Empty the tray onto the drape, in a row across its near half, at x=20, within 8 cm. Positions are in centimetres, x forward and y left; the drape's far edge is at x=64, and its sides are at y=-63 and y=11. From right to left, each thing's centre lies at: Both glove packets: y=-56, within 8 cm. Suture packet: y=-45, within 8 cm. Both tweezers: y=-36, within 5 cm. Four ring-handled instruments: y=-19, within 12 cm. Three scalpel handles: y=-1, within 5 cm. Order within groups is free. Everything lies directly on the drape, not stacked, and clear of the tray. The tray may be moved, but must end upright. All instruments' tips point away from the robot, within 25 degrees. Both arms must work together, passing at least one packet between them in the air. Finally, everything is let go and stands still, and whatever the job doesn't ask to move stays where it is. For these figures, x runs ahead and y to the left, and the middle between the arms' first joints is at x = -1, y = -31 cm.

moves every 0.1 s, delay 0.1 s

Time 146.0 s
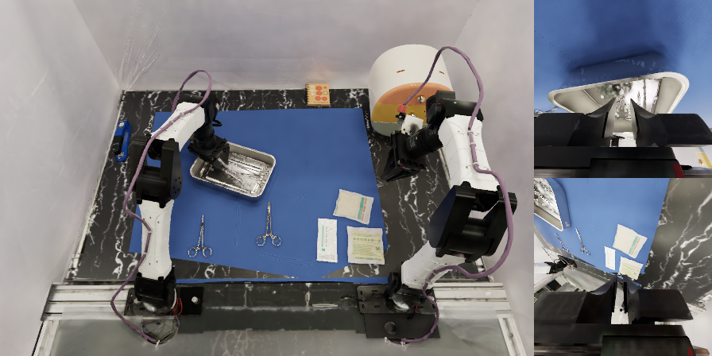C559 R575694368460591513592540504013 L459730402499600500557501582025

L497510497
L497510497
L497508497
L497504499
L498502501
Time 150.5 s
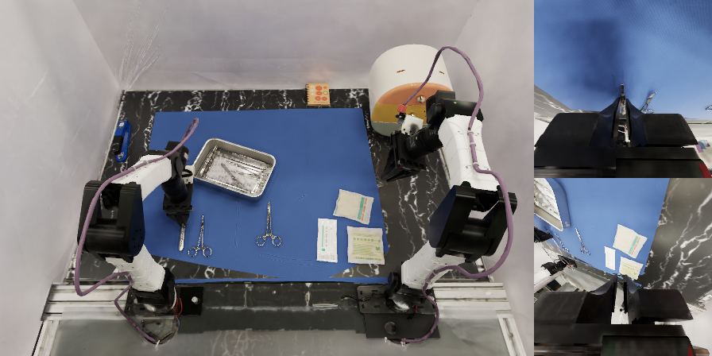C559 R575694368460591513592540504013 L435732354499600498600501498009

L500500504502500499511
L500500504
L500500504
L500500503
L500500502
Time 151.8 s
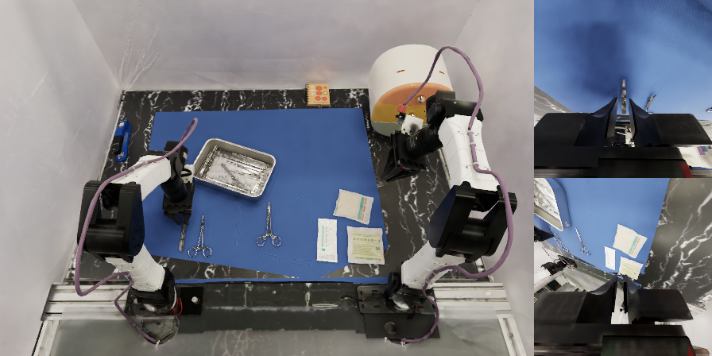C559 R575694368460591513592540504013 L434732355499600499600501498020

L533445537502470500506
L548449548501457500506
L558466549497447500500
L561481546494441499500
L560489545494437499500
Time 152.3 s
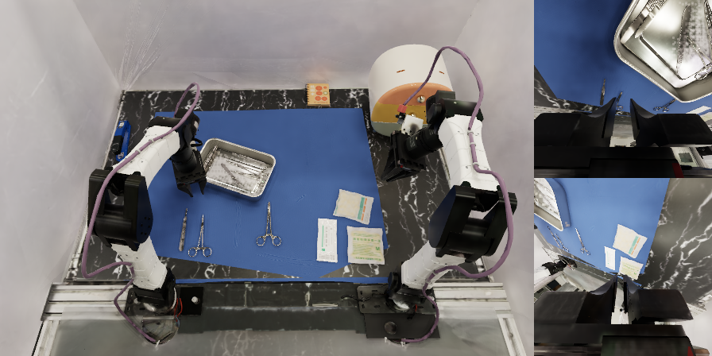C559 R575694368460591513592540504013 L450716375499600504592499538026

L560490548496435499500
L559491551497435499500
L559494551498435500500
L543507534497450500500
L527519517496465500500
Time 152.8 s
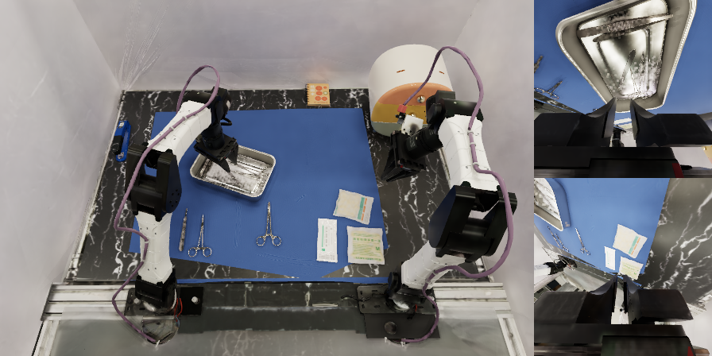C559 R575694368460591513592540504013 L472717396499600503547498588026

L511524501496480500500
L506523500498488500500
L505517500499493500500
L506509502500495500500
L505504501500497500500
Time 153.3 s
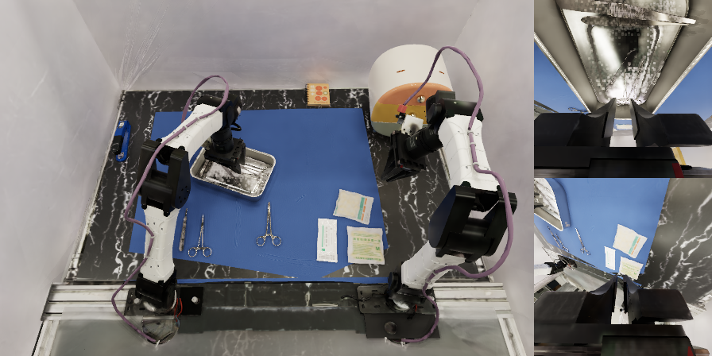C559 R575694368460591513592540504013 L474724396498600500534501594026

L504502500
L504502498
L504502498
L503502498
L502501498
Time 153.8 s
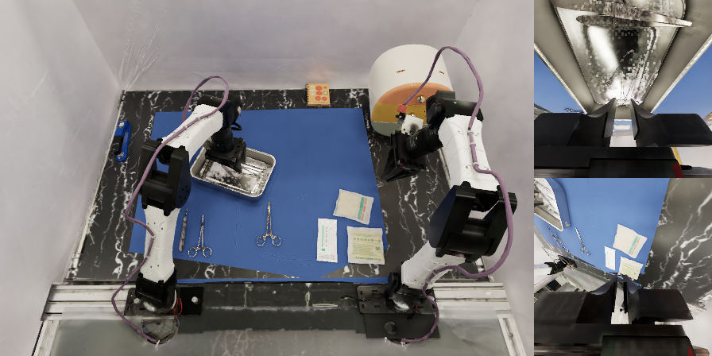C559 R575694368460591513592540504013 L474724397498600500532501595026

L502500498
L502499499
L501499498
hold
hold
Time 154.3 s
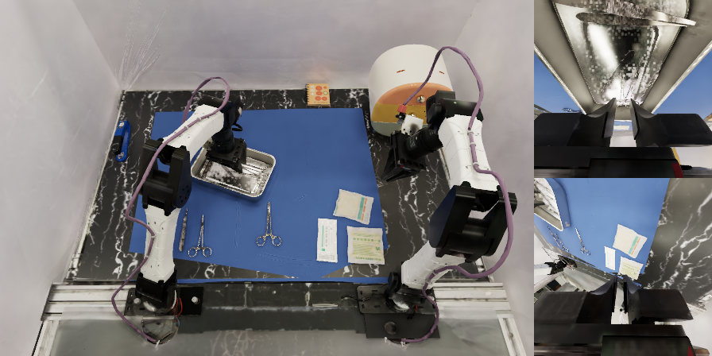C559 R575694368460591513592540504013 L474725397498600500531501595026

hold
L497503499500501500495
L494507499500502500495
L494516499
L494523500
L497521503
L498517505502502499500
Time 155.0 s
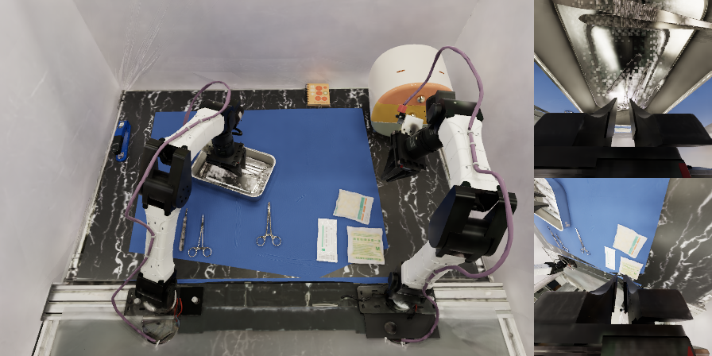C559 R575694368460591513592540504013 L473730394497600497531504595021

L499513507503502499500
L498511505502502499500
L498508504
L497506503
L497505503
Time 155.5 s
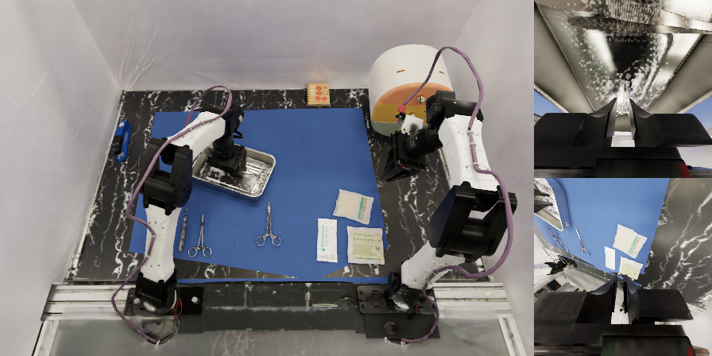C559 R575694368460591513592540504013 L474732395497600498532502595021

L497504502
L497504502
L497504502
L497504502
L497503502
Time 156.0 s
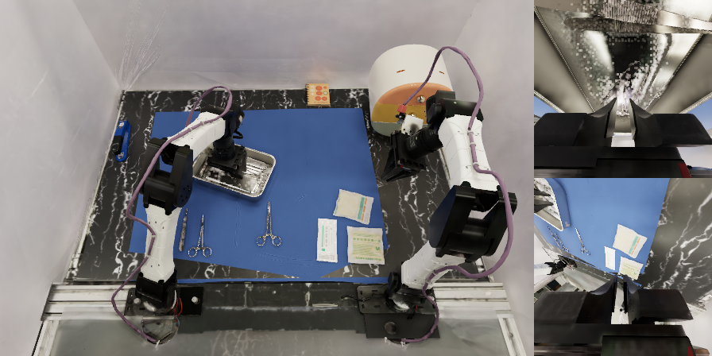C559 R575694368460591513592540504013 L474733395498600499533502594021

L498502502
L498501501
hold
hold
hold
L500500499500499500478
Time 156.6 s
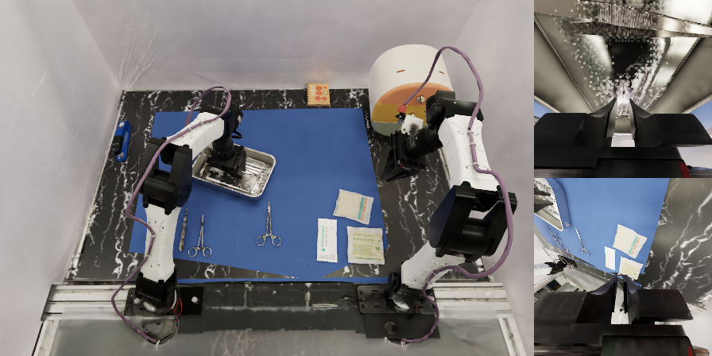C559 R575694368460591513592540504013 L473733396498600499533501594021

L500500499500499500478
L499500499500499500488
L499500498499499501494
L499500498499499501494
L499500498499499501494
L499500498
L499500498
L499500498
L499500498
L499500498
L499500498
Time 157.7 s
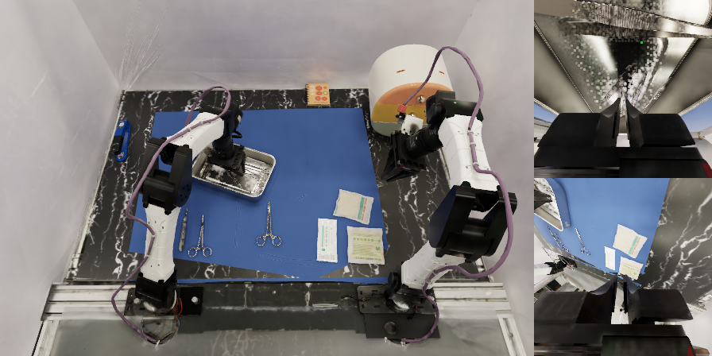C559 R575694368460591513592540504013 L474733396499600500533501594007

L499500498
L499498498
L499495498
L499486498
L499477499
L500457499
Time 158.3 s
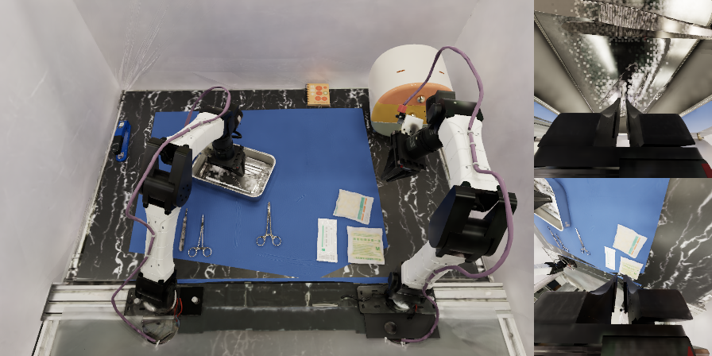C559 R575694368460591513592540504013 L473733394498600497532504595007

L502438505503501499494
L503431506505504498494
L501433500505508498494
L498448486504517499494
L496459477504526498494
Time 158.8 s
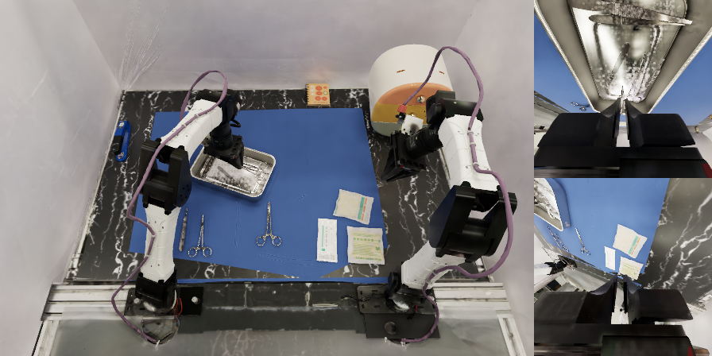C559 R575694368460591513592540504013 L473718394496600494535506593007

L495468467505539497494
L494475459506550497494
L493481455506557496494
L496485458507561495494
L498487462509563493494
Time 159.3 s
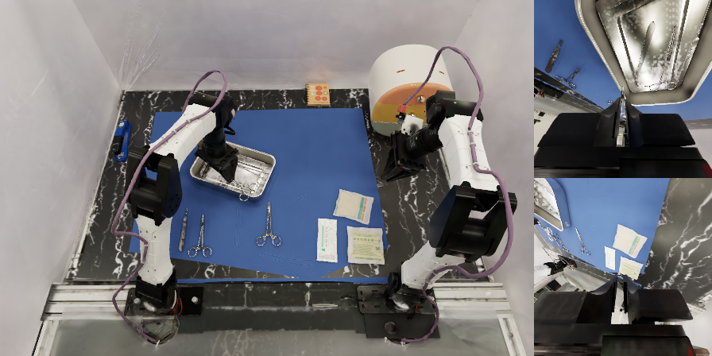C559 R575694368460591513592540504013 L467714376494599491574510566007

L498489464509563493494
L498495471509558493494
L499500477510553493494
L502514492510538493494
L504525503510525494494
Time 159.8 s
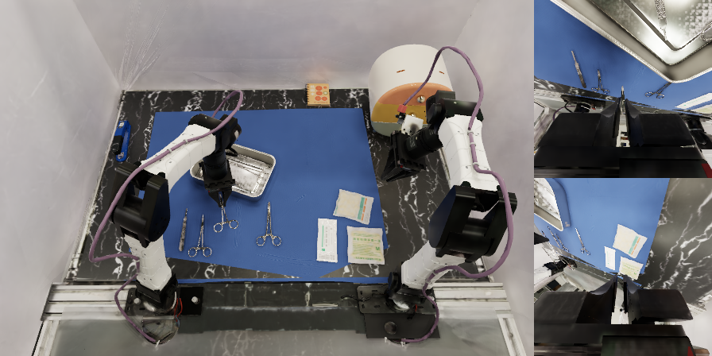C559 R575694368460591513592540504013 L464716358494599492599507510007

L507532513510514494494
L509536518511509494494
L511531519510507494494
L511527520510506495494
L512519520509505495494
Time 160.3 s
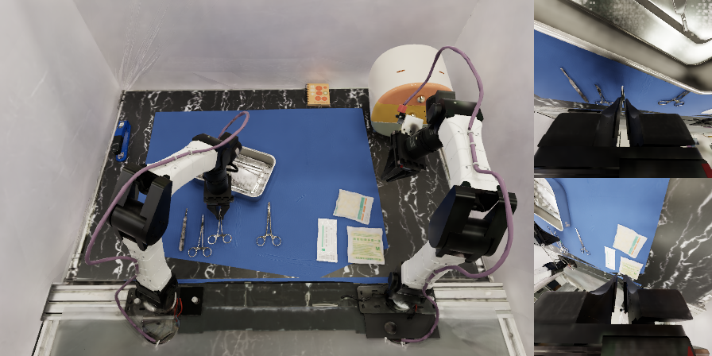C559 R575694368460591513592540504013 L463728357495600493600505502007

L511514518509504495494
L511509516508504495494
L510507514507504496494
L509504513506504496514
L509502513506504496512
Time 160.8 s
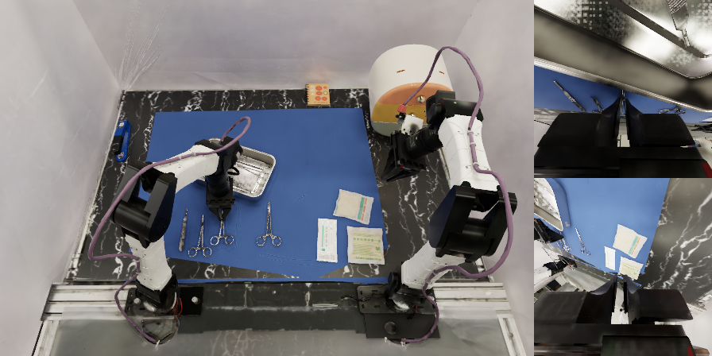C559 R575694368460591513592540504013 L463732358496600496600504502007

L508500512506504497511
L508500511505504497500
L508500511505504497500
L508500510505504497500
L507499508504503497500
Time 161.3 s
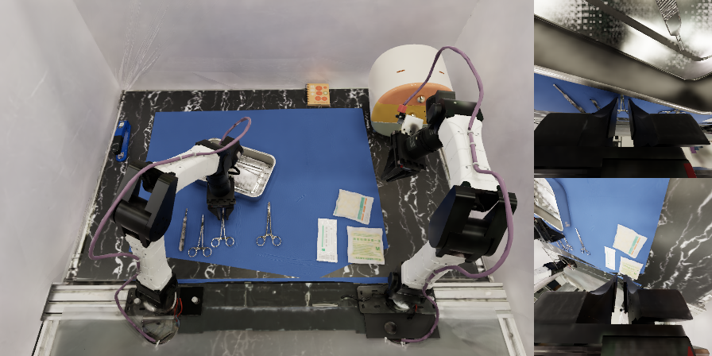C559 R575694368460591513592540504013 L464733359498600498600502500018

L505499505502502498500
L502498503
L501498501
L501498501
L501498501
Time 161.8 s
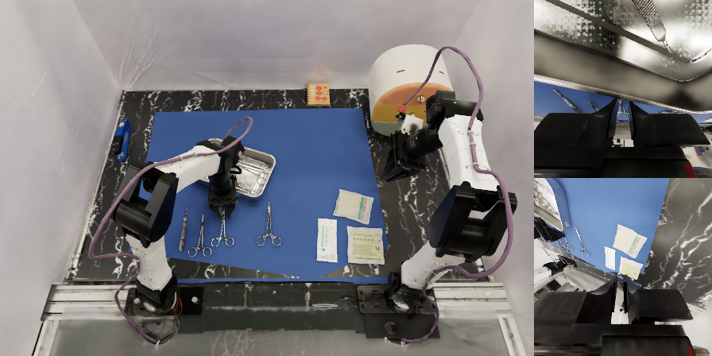C559 R575694368460591513592540504013 L465733360499600500600501498018

L501498501
L501498501
L501498501
L501498502
L501498502
L501499502
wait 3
L500494499
L500488499
L500469499
L500452498
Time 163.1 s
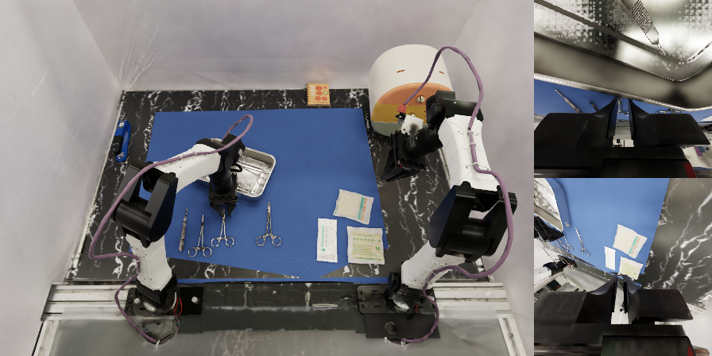C559 R575694368460591513592540504013 L466731362499600501600501498018

L501447505500493500500
L502448511500486500500
L504464524499471501500
L506480535497459501500
L506495544495449501500
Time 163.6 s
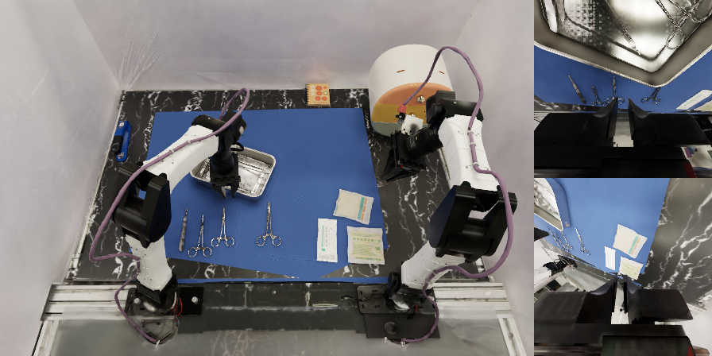C559 R575694368460591513592540504013 L470713372502600506599497514018

L507504547493445501500
L509502548494443501506
L512497550496443501506
L511499546497444501506
L508503542496445501500
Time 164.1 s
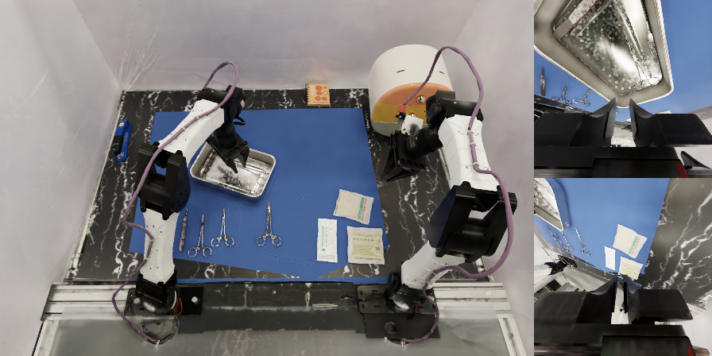C559 R575694368460591513592540504013 L477714395500600505572497569024

L502516524495459501500
L497526511495473502500
L494529499495485502500
L495529498497491501500
L495522500498494501500
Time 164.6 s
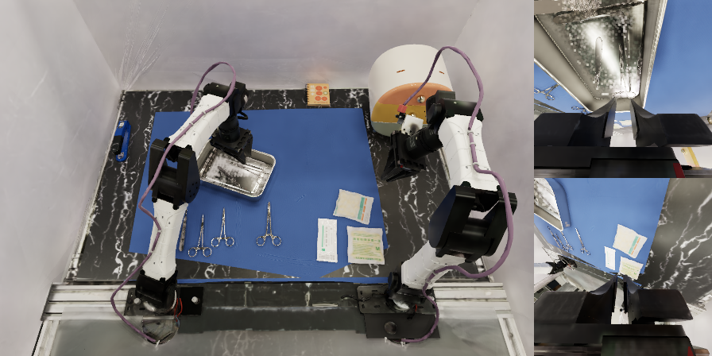C559 R575694368460591513592540504013 L478721401498600500547501588025

L496515501499496501500
L496508502500497501500
L495507500499497501500
L495507499499497501500
L494507498498497501500
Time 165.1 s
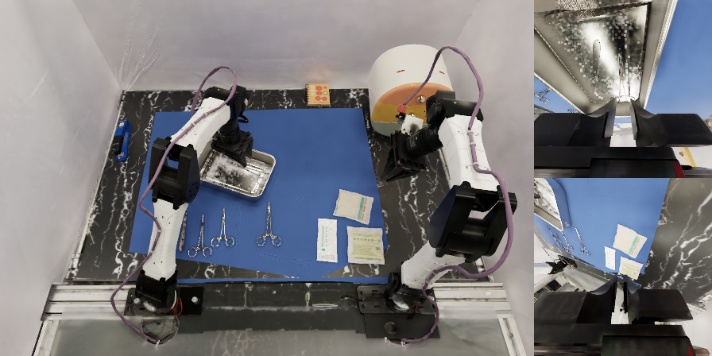C559 R575694368460591513592540504013 L478723402499600501546500589025

L495507498498497501500
L495505499
L497503499
L499502498
hold
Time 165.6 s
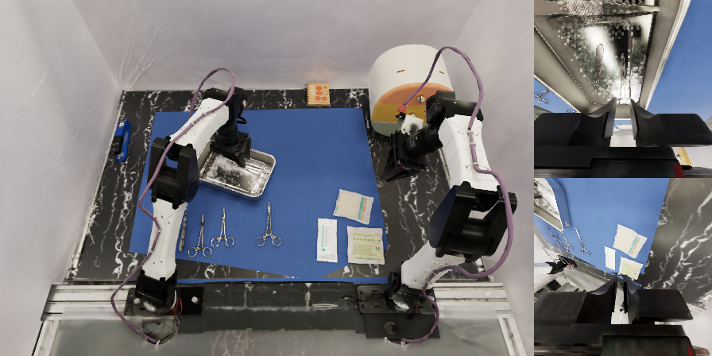C559 R575694368460591513592540504013 L477724401498600499543502590025

hold
hold
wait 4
L500505500500501500500
L499509500
L499517500
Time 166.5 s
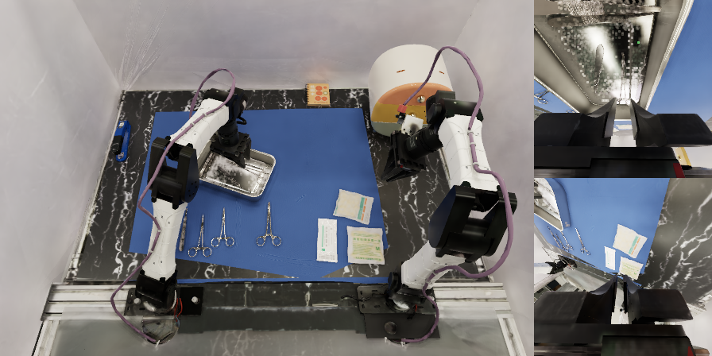C559 R575694368460591513592540504013 L477726401498600499543502590025

L500522501
L500520502
L501516504
L501513505
L501512504
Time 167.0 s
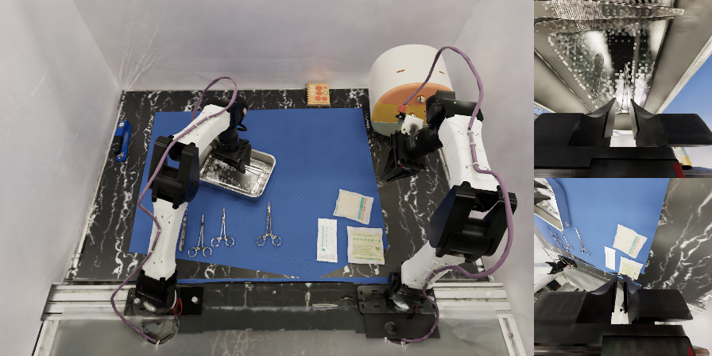C559 R575694368460591513592540504013 L477732401498600498543502590025

L500509502
L500506501
L500506500
L500505500
L500505500
L500506500
L500505500
L500505500
L500504500500502500474
L500503500500502500474
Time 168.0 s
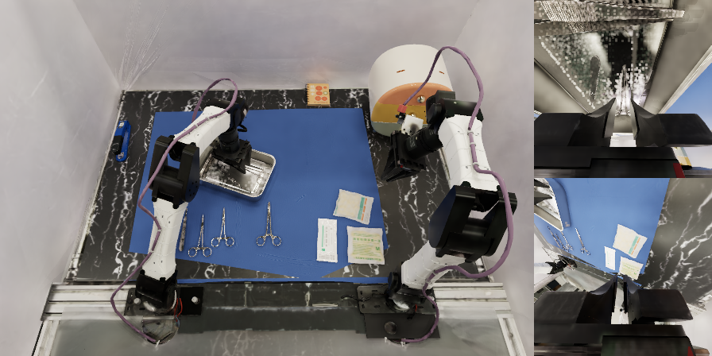C559 R575694368460591513592540504013 L477733402499600500543500590016

L499503498499502501484
L498503496499502501490
L498503497499502501490
L498503497499502501490
L498503495
L498503495
L498503495
L498503496
L498499496
L498495496
L498486496
L498478497
L498458497
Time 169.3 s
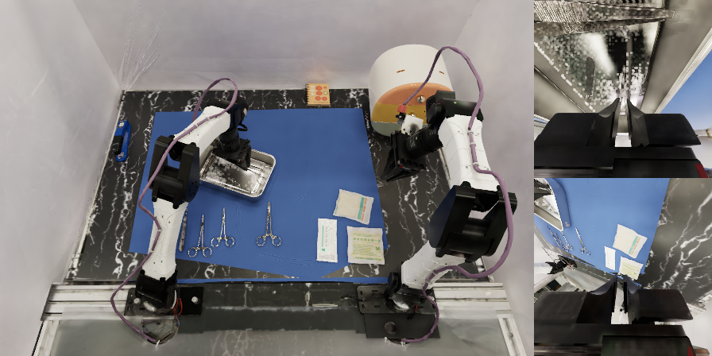C559 R575694368460591513592540504013 L477733402499600500543501590011

L499439499502501500490
L500431499504503499490
L499435491503505499490
L499447477501511500490
L501455469502517500490
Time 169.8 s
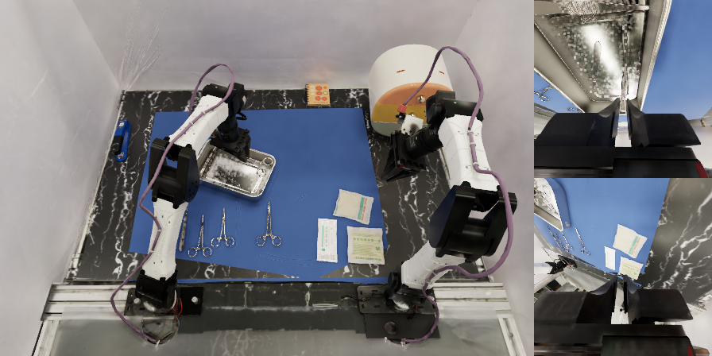C559 R575694368460591513592540504013 L477719402499600500545501589011

L504463450503531500490
L507470433503543499490
L512476424503552499490
L515479427505556497490
L515483432506557496490
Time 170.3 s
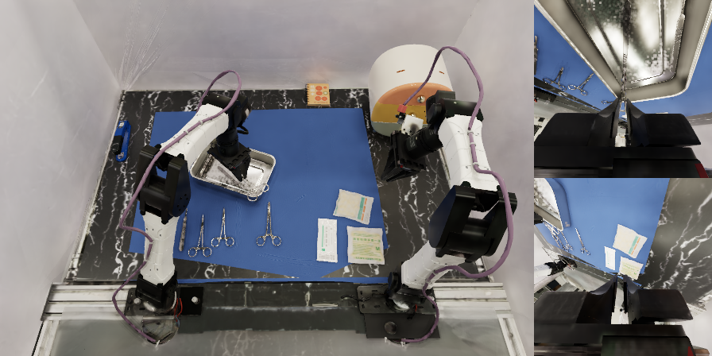C559 R575694368460591513592540504013 L478714376496600495579506561011

L512487432505558496490
L510494442505552496490
L509499452505546496490
L507512474506531496490
L505522491506518496490
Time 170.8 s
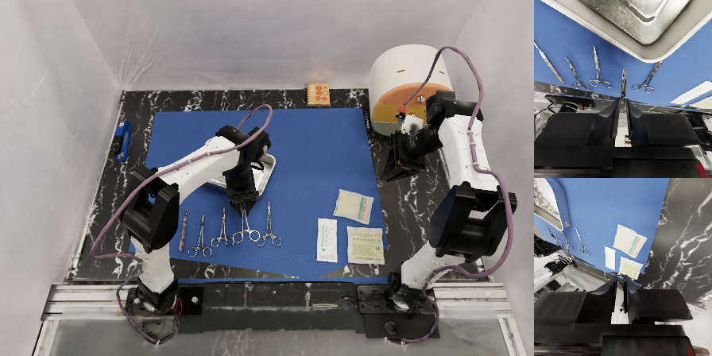C559 R575694368460591513592540504013 L480716350495600495600505506011

L505529503506509496490
L506531509506504495490
L507526511506503495490
L507523511505502496490
L507516510505502497490
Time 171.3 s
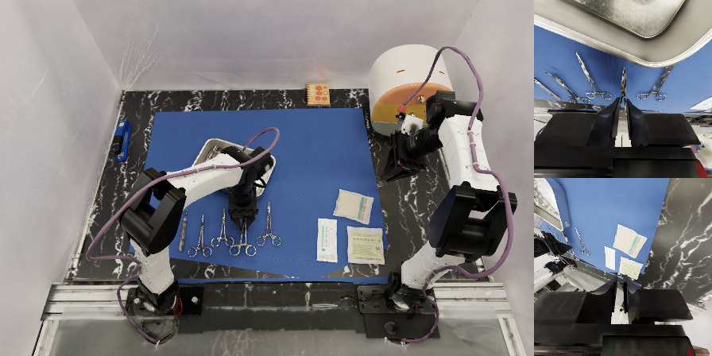C559 R575694368460591513592540504013 L480729348497600497600503499011

L507511509504502497490
L505506508504502498490
L504504507503502498490
L503502505502502499514
L502500504502501499512
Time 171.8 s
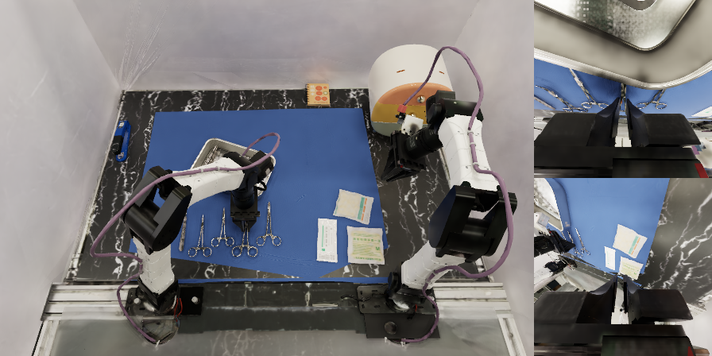C559 R575694368460591513592540504013 L481733349498600499600502499011

L502498503502501499511
L502498503
L502497503
L502497504
L502496504
